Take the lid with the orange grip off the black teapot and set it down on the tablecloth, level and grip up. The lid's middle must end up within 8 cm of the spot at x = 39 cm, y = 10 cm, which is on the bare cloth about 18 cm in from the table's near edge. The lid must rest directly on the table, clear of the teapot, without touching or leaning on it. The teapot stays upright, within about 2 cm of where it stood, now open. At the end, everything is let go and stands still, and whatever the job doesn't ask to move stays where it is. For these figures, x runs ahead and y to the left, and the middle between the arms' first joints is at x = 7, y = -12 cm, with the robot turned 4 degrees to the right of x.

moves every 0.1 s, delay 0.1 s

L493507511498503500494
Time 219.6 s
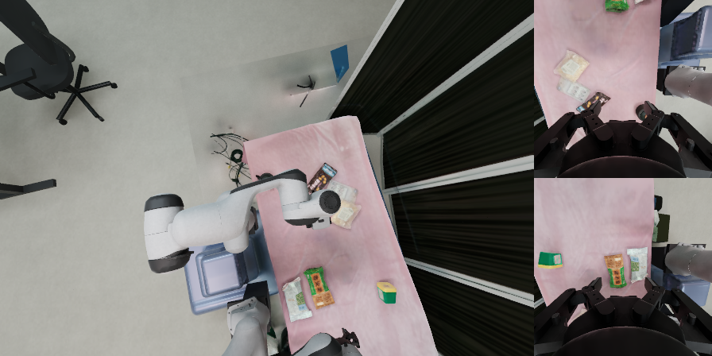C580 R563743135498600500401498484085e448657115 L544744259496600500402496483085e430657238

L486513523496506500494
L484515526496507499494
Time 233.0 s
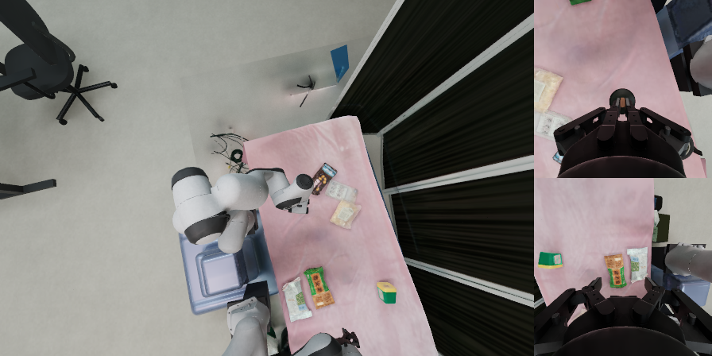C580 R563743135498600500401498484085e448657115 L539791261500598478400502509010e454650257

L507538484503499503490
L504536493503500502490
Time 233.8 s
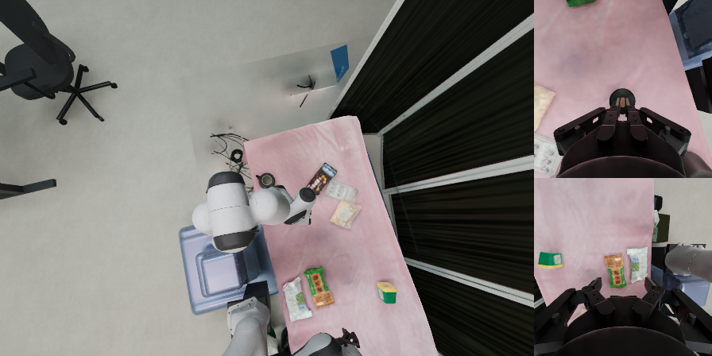C580 R563743135498600500401498484085e448657115 L542803249499597476400501508010e476649252

L501522513505500501490
L500523513505500501490
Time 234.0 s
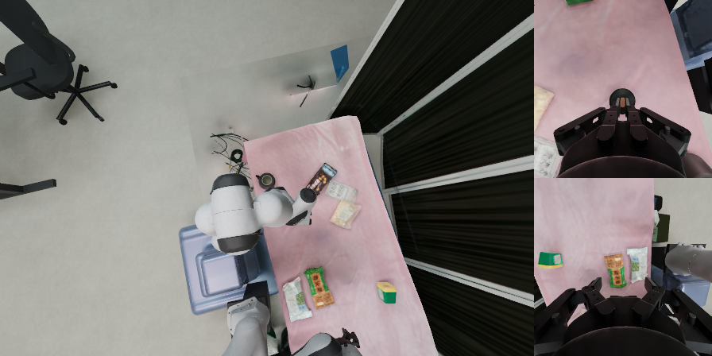C580 R563743135498600500401498484085e448657115 L543804249499597476400500508010e479650251

L500524513505500501490
L500522513505500501490
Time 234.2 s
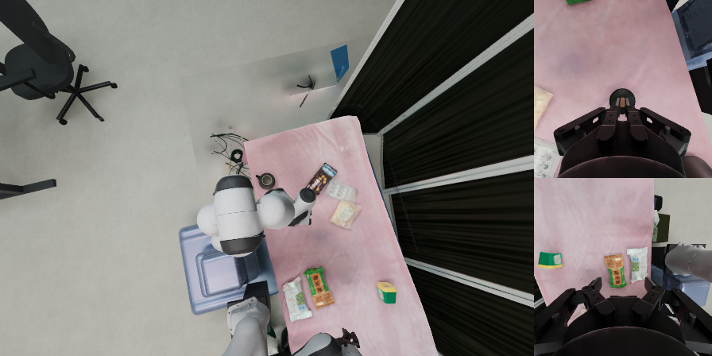C580 R563743135498600500401498484085e448657115 L543805249499597475400501508010e480650250

L499519513506500501490
L499517513506500502490
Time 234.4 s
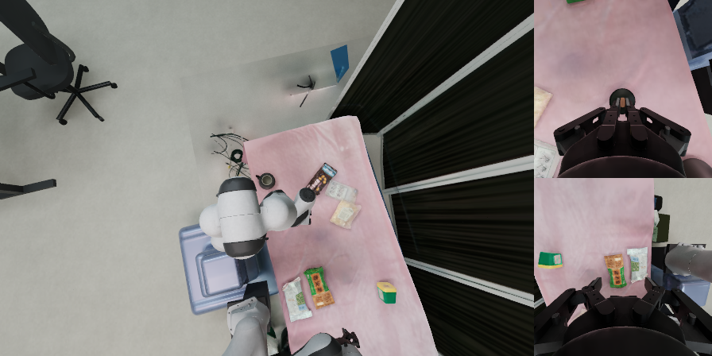C580 R563743135498600500401498484085e448657115 L543806249499597475400501508010e483650248

L499514513506500501490
L499513512505500501490
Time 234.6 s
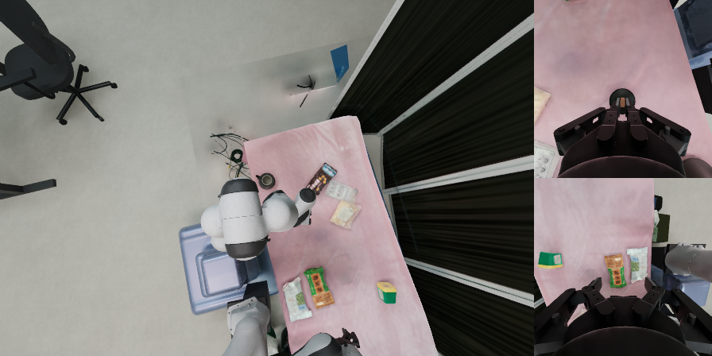C580 R563743135498600500401498484085e448657115 L543807249499597476400501508010e484651248

L498513512505500501490
L497513511505500502490
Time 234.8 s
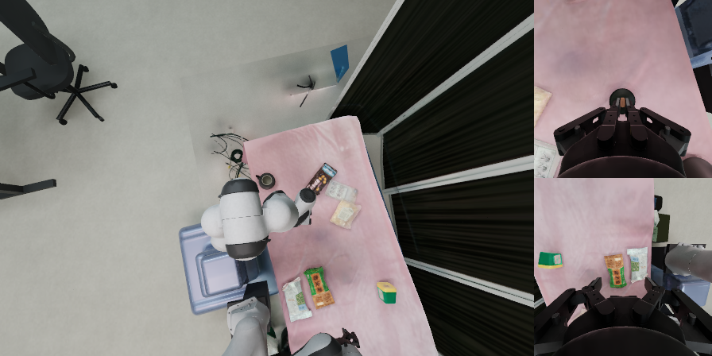C580 R563743135498600500401498484085e448657115 L543807249499597476400501508010e484651248

L496512509504499502490
L496510507503499502490
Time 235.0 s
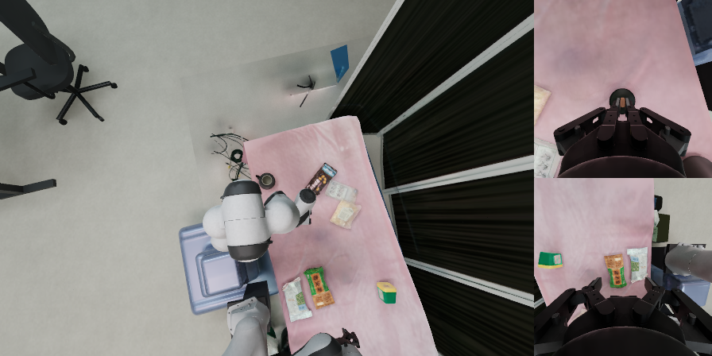C580 R563743135498600500401498484085e448657115 L544808251499598478400501508010e486651246

L497506505
L498502502
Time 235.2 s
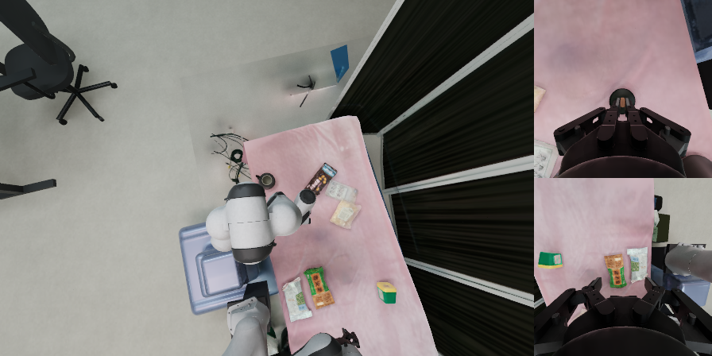C580 R563743135498600500401498484085e448657115 L543810252498598480400500508010e489652245

hold
L499498500
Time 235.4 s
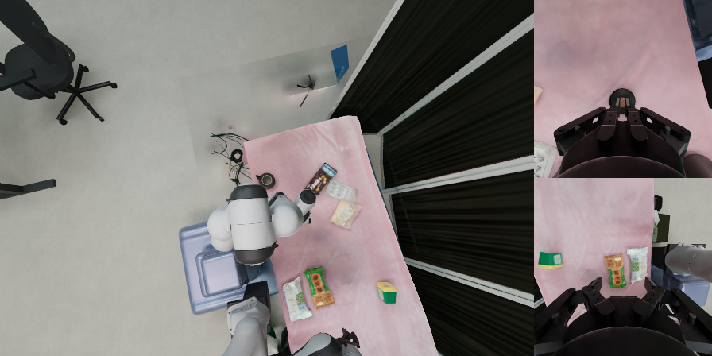C580 R563743135498600500401498484085e448657115 L543811252498598481400499508010e490652244

L499498500
L499498500
L499498500
L499498500
L499498500
L499498499
L499498499
L499498499
L499498499499500500535
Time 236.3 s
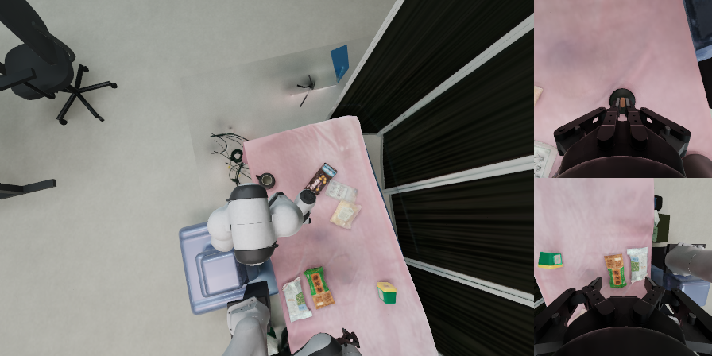C580 R563743135498600500401498484085e448657115 L543811252498598481400499508010e490652244

L499498499499500500535
L499498499499500500535
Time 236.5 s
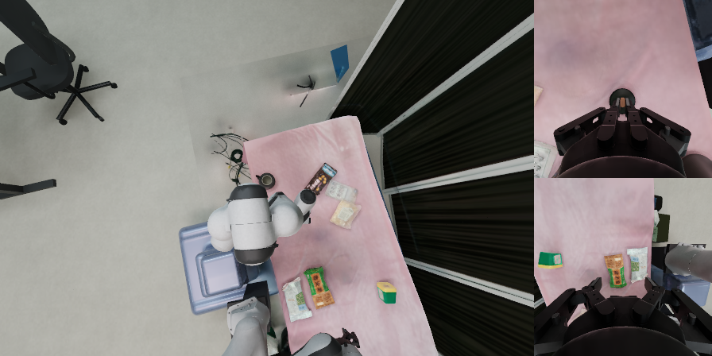C580 R563743135498600500401498484085e448657115 L543811252498598481400499508010e490652244

L499498498499500500525
L499498497499501500514
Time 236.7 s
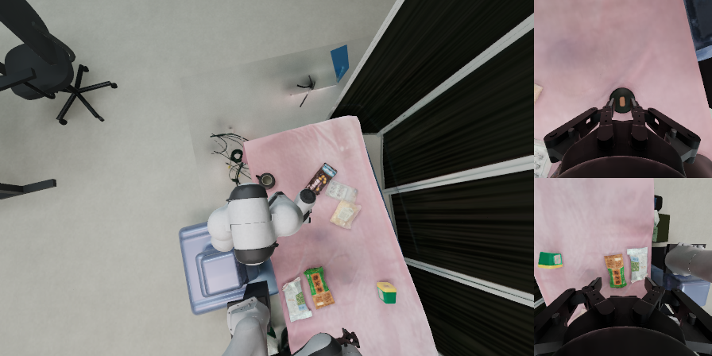C580 R563743135498600500401498484085e448657115 L543811253498598481400499507037e490652244

L499498497
L499498497
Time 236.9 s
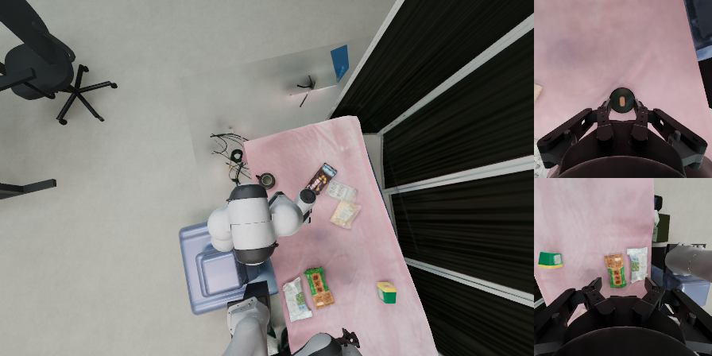C580 R563743135498600500401498484085e448657115 L543811253498598481400499507044e490652244

L499498497
L499499498
